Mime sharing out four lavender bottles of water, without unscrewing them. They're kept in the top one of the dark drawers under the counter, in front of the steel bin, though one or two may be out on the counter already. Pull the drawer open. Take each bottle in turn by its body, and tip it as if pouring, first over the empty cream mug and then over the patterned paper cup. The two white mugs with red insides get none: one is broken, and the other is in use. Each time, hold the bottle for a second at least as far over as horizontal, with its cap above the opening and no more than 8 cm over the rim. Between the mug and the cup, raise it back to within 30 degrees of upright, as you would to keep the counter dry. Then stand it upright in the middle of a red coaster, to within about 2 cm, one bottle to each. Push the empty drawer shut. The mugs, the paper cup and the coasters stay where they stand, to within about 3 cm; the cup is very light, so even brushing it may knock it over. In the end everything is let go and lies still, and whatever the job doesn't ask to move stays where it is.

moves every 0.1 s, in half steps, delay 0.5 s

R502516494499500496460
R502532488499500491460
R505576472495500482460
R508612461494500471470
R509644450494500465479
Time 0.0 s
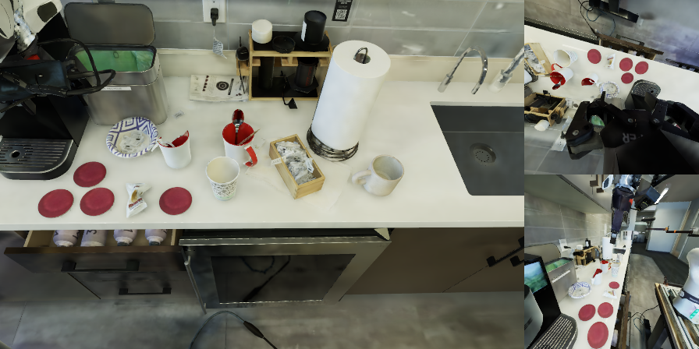C555 R411623369499599517403503475088e445557242

R511660445494500460488
R512666441494500458500
R514664442496500459500
R512660441497500457500
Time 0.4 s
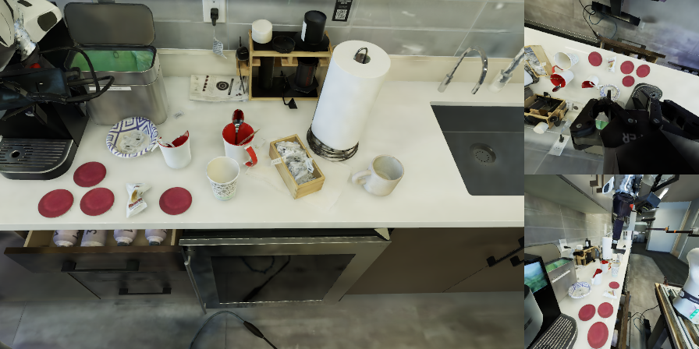C555 R412629367503599515404507475062e445557242

R510658440499500458500
R505654439501500456500
R499652437503500457500
R489650434507500458500
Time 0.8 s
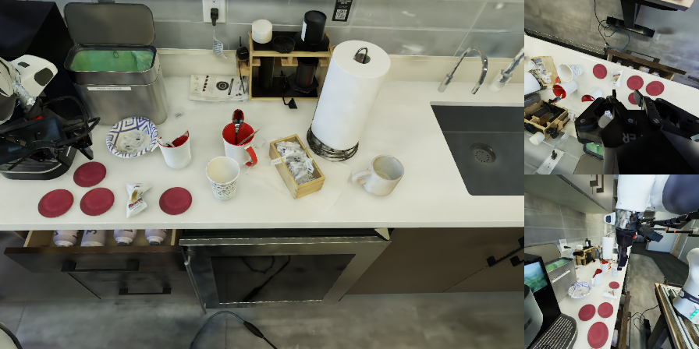C555 R412653358523597510407525473046e442557245

R482648431509500459500
R475644425510500455500
R469640419512500454500
R459636416516500450500
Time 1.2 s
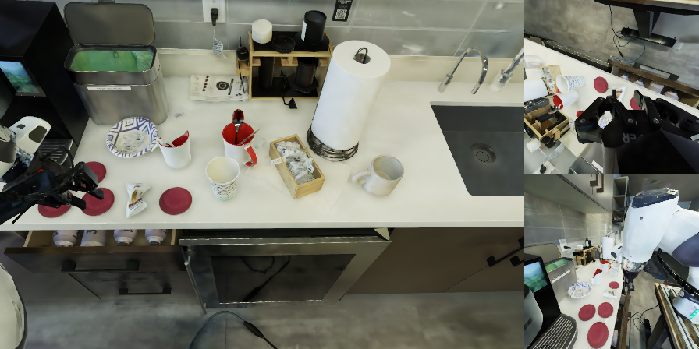C555 R413674349542590508414543472046e439557252

R450634417520500450500
R442632417522500448500
R440634416525500447500
R439634420527498446500
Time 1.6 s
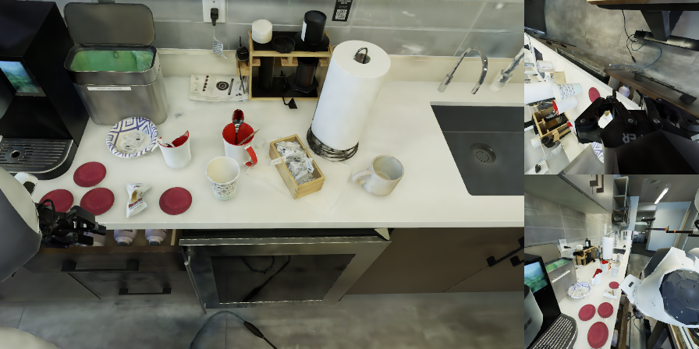C555 R412696337561579512426561473046e434560270

R440632425528498444500
R432616449527496446500
R425602472526496450500
R410572512523494453500
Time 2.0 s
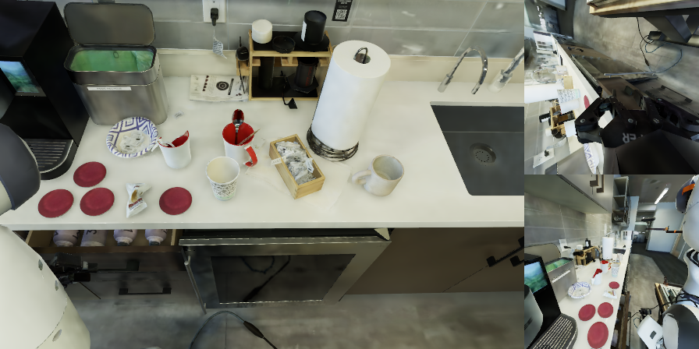C555 R405717319579558521446581478046e416578293

R399548542521494458500
R389518579518494464500
R381500605513492466500
R391490606509492471500
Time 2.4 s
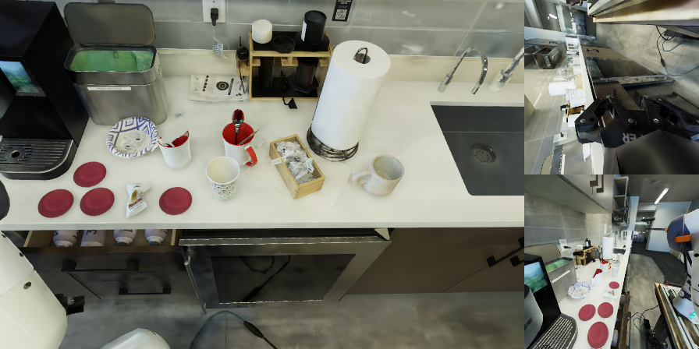C555 R397735307589534530468594487046e392605298

R402488597508494475500
R430492568504496480500
R450494547503498484500
R469496526502500488500
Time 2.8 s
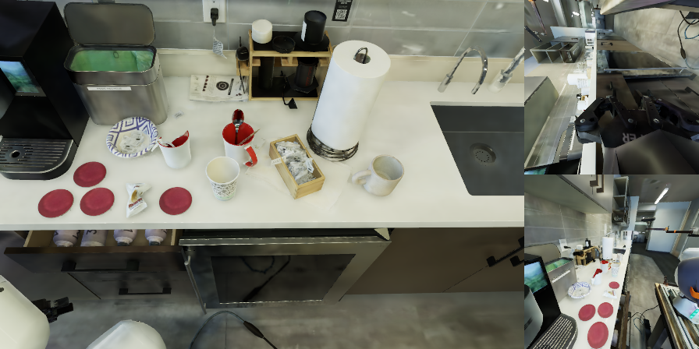C555 R383742312591514539486599496046e378629290

R483494516501500490500
R489492509500502492500
R493490508500500492500
R493488508500500492500
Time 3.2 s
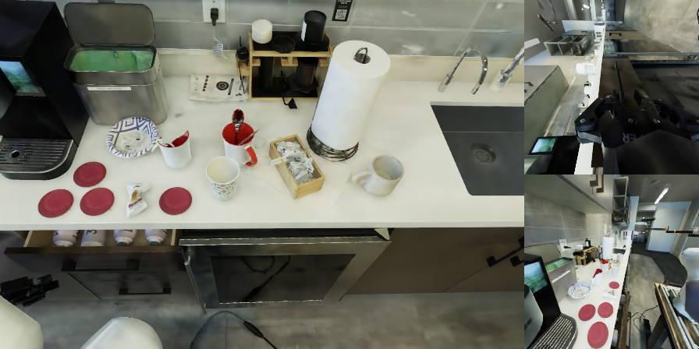C555 R370741325590505543495600499046e374642284

R496488507500500492500
R496490505
R497494503
hold
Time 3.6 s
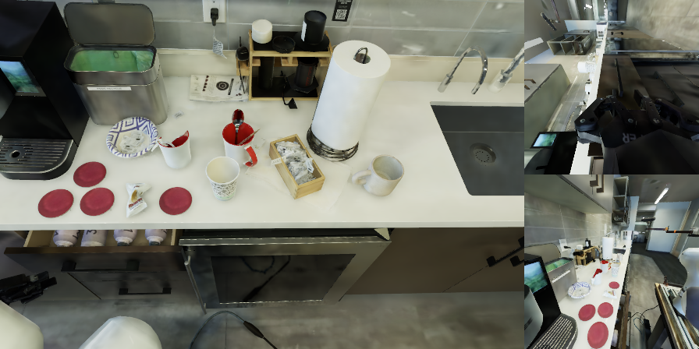C555 R368742327590503543497600500046e373647282

hold
hold
hold
hold
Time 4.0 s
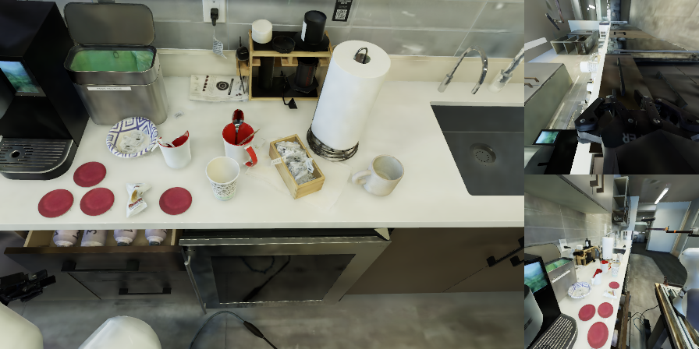C555 R367741328590500543500600500046e373648282

R506500502
R510502503
R522502509
R533504515
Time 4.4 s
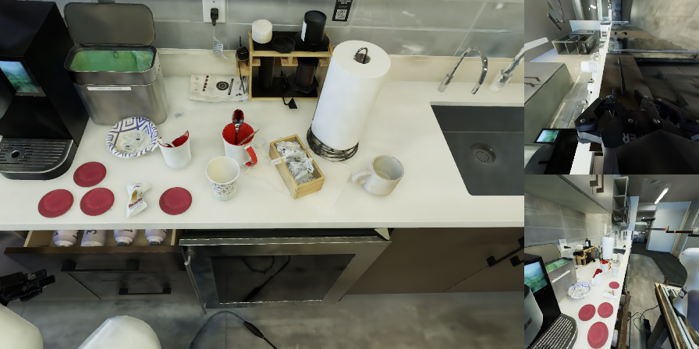C555 R367740328590499543501600500046e373649281

R545506518
R554508523
R554510523498500506500
R554508523500498508500
R543502516500498508500
R534498511499498510500
R524498505501498511460
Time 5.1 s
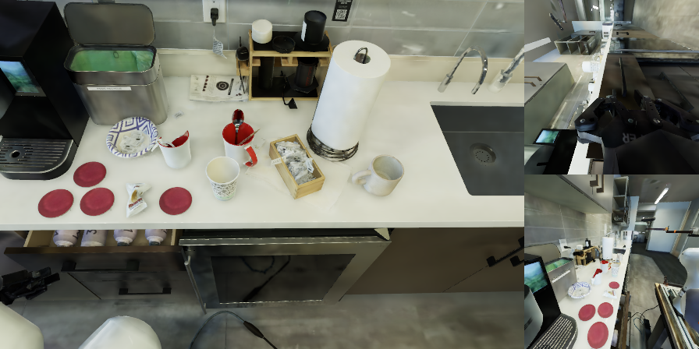C555 R370741330590497543503600501046e374649283

R516498501501498511460
R513498500501498509460
R513498500501498509466
R513500500501498509475
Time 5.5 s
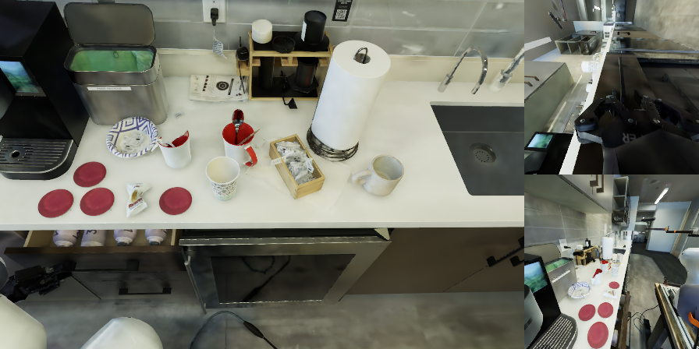C555 R376742333591496542504600500046e375648286

R511500499501498509485
R511506499500498508490
R511506497498500506490
R513506485499500504490
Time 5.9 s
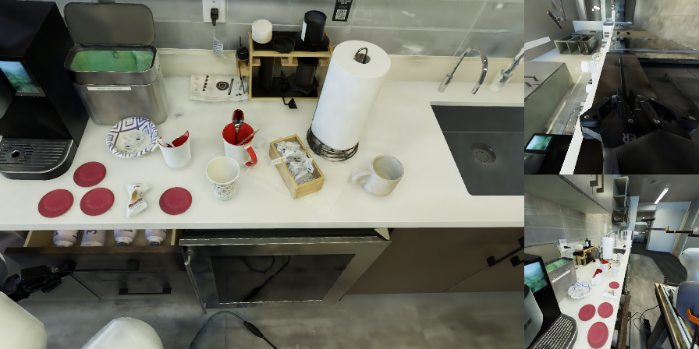C555 R378742334590496542504600500025e375646287

R513506473
R513504439
R513504406
R513504370497504497490
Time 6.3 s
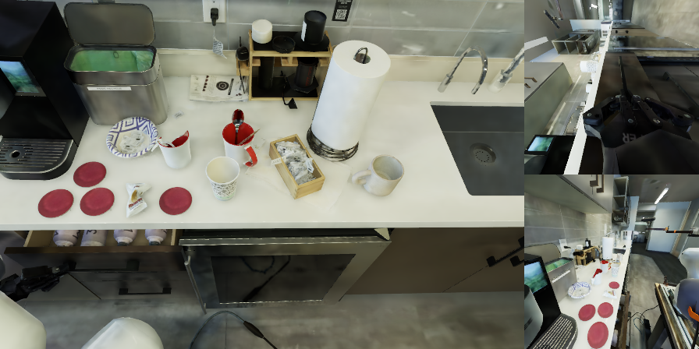C555 R378741334590498544502600501010e375644287

R513504345497506495490
R512504334497506495490
R512504336498506493490
R511504352498504493490
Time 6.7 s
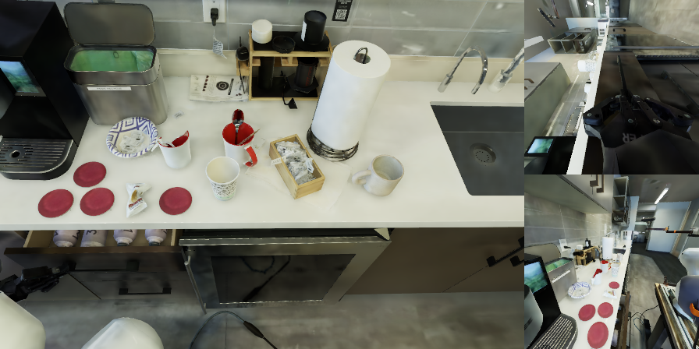C555 R378741333589501545498600501010e375641287

R512504369498504493490
R511504392497504495490
R510504407497504495490
R509504419497506495490
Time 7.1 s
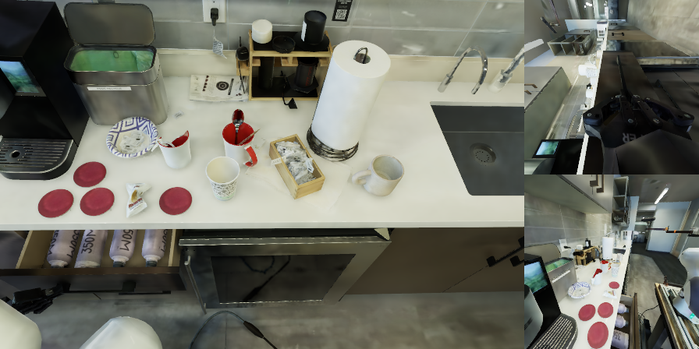C555 R378741316589502545497600501010e373638283

R509504425498506493490
R510504436498506493490
R509504444498506493490
R509504452498506493490
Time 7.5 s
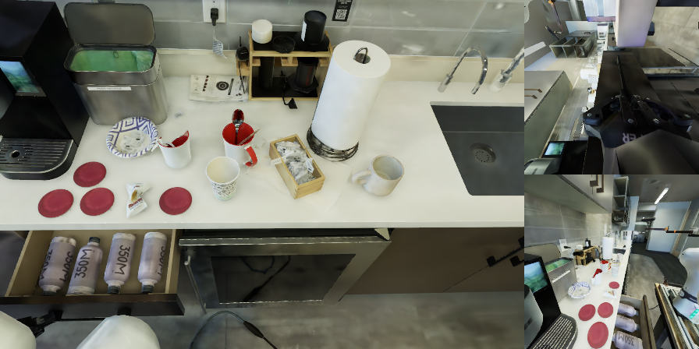C555 R378741302589502545498600501010e371637278

R508504461498506493490
R509504465498506493490
R508504467498506493490
R508504467498506493490
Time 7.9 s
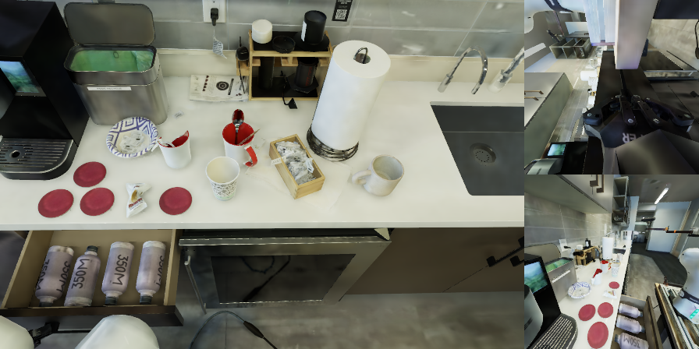C555 R379741294589502545497600501010e370637276

R508504467498506493490
R508504467498506493490
R508504467498506493490
R508504469498506493490
R508504473498506493490
R508504480498506493536
R508504488498506493536
R504504489498504493535
R496504492498504493526
R473500487500504494517
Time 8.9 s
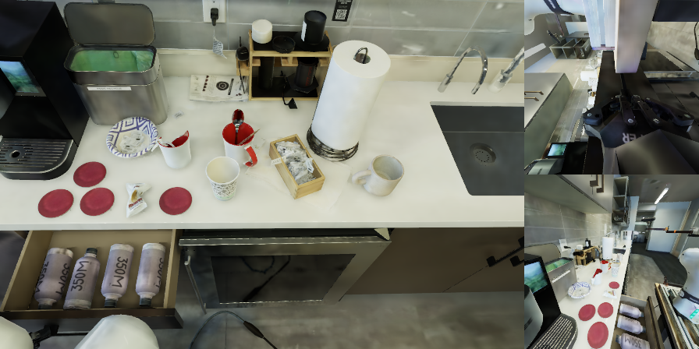C555 R379741293589502545497600501010e370637275

R451496483500504494508
R443470468499498497530
R443444453500494500530
R465398430501486504528
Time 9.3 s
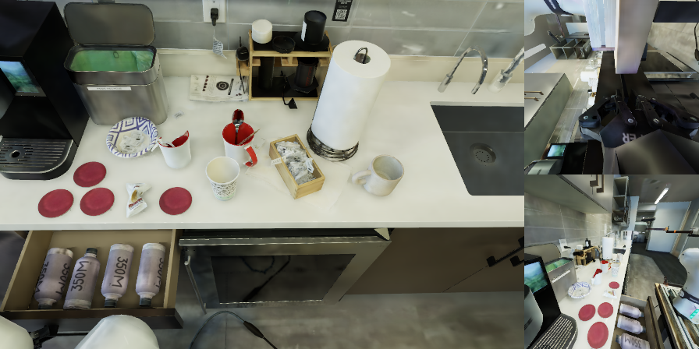C555 R379741293589502545497600501029e370637275

R483358419503480511519
R505328416503474516510
R519314420504472522500
R531328441501476530500
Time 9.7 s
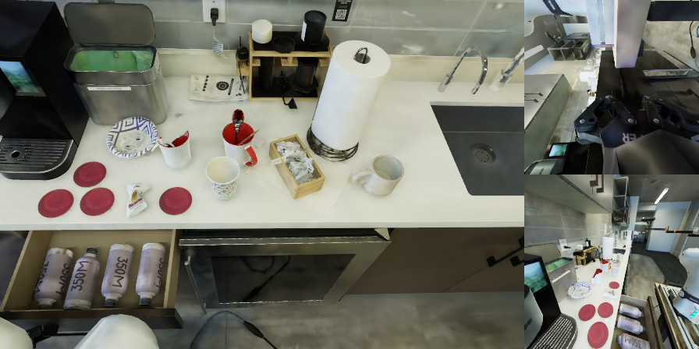C555 R375741292589505545494600501053e370635274

R538346459497480535500
R543374490491490541500
R544398512486500546500
R546426540478510552500
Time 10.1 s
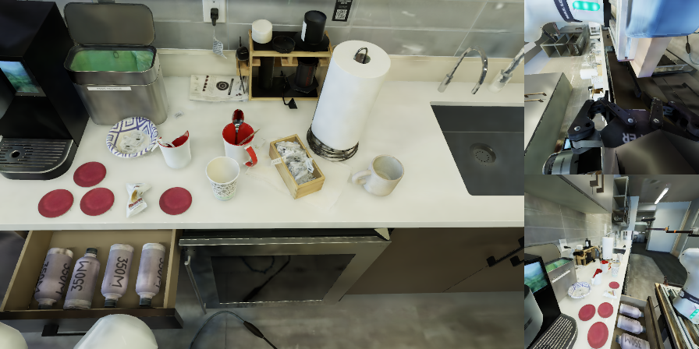C555 R370725281584511553486599502077e371620270

R545446558472516556500
R539460575466522561500
R537472589461524563500
R523478600457526570500
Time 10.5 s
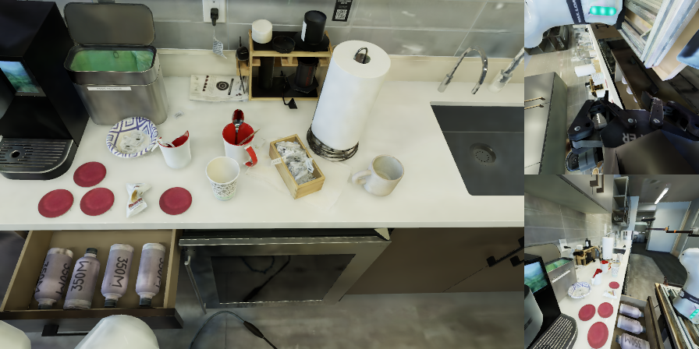C555 R373705275575527560467594498077e383592267

R513470613458526573500
R519472613461524572500
R522478605463522570500
R523490600466518569500
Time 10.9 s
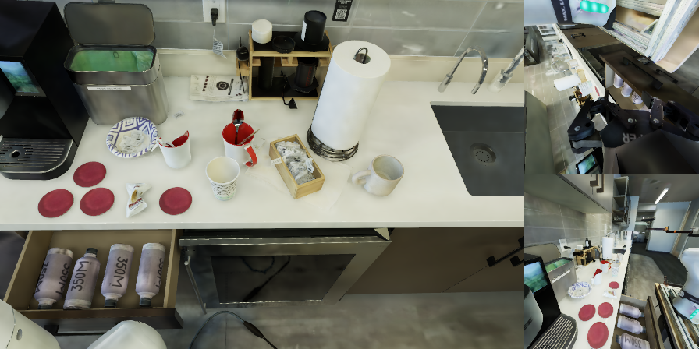C555 R381702282568555548441580492077e406571267

R524500598469516566500
R536522593476510557500
R543542591482506551500
R557572585494500540500
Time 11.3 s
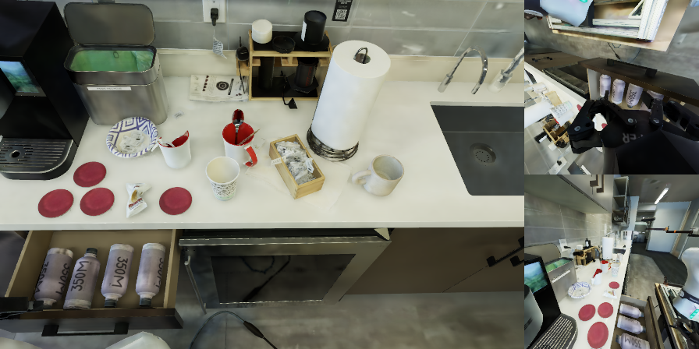C555 R386703299548585521414550493077e430559257

R567594580501496532500
R563602568504494522500
R557602560503492516500
R534582551501492509500
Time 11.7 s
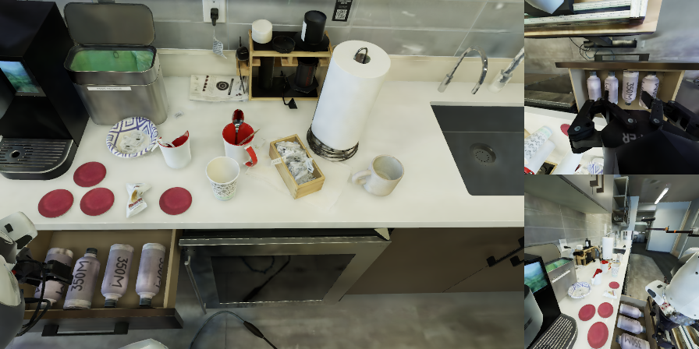C555 R392704312521598504402521500077e440557252

R520566542501490504500
R502544532497488501500
R493528529498486499500
R487516527496486499500
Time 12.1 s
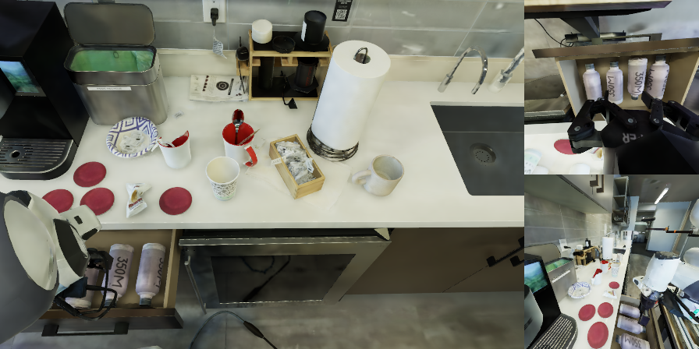C555 R406716324499600506400498506077e440558264

R483512526497486497500
R481510526497486497500
R482510524497486497500
R485510521497488497500
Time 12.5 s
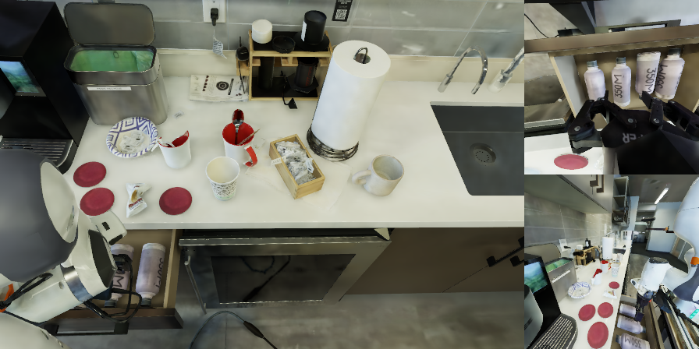C555 R411724327495599508400494508077e438562277

R489510515497492497500
R491506510
R494502505
hold
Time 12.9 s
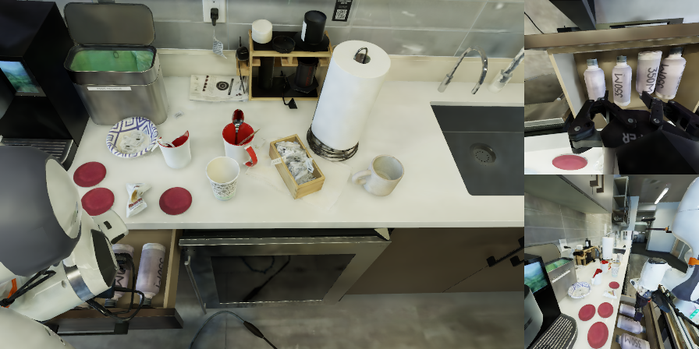C555 R411724328494599509400494506077e438562278

R504496499
R507496498
R507496498
R505496497
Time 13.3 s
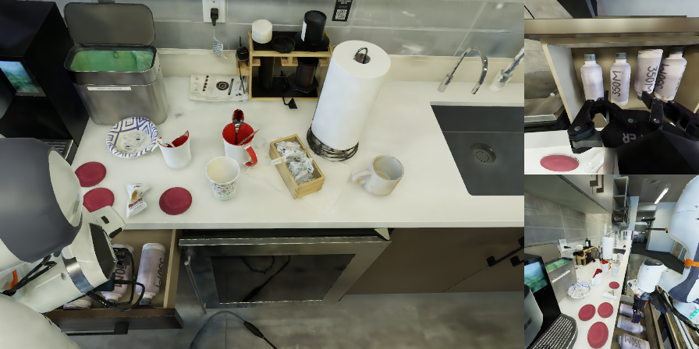C555 R409726330495600507400495501077e437564281

R501496496
R501496496
R499496496
R501496496
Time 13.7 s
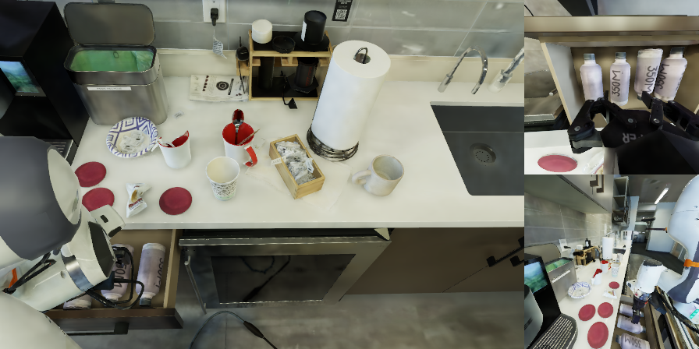C555 R409726331495600507400495501077e436564282

R501496496
R501494498
R500494500
R500496500
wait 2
